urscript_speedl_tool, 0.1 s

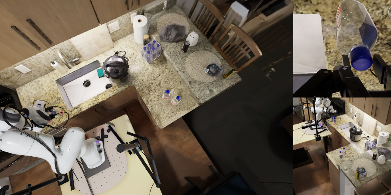R -877 1274 274, -16 95 27, -87 -1 -49, 36. Camera 1458, 0 96 30, 100 0 0

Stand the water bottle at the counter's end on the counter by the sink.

speedl(in_tool([0.000, 0.000, 0.000, 0.00, 0.00, 0.00]), a=5)
rq_move(72)
